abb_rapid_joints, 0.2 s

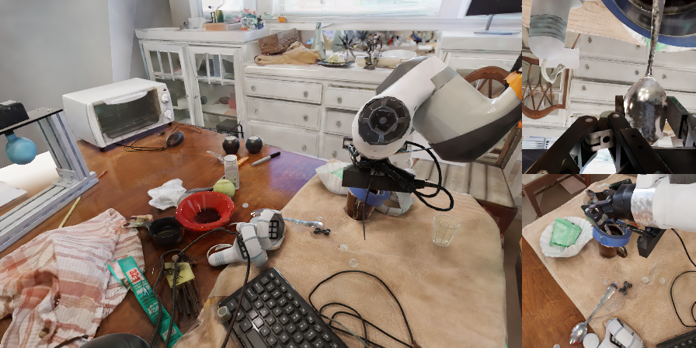R joints 29 9 -30 -140 -78 126 137, 487 -183 175, 15 -83 -54, 97 22 -6, 43. Camera 373 514 513, 47 -71 -53, -84 -53 -3
MoveAbsJ [28.7,8.6,-30.2,-140.2,-78.2,126.1,136.5], vmax, fine, tool0;
g_MoveTo 43.1;

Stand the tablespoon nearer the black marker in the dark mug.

MoveAbsJ [28.7,9.2,-30.2,-140.3,-79.3,127.2,139.2], vmax, fine, tool0;
g_MoveTo 3.4;
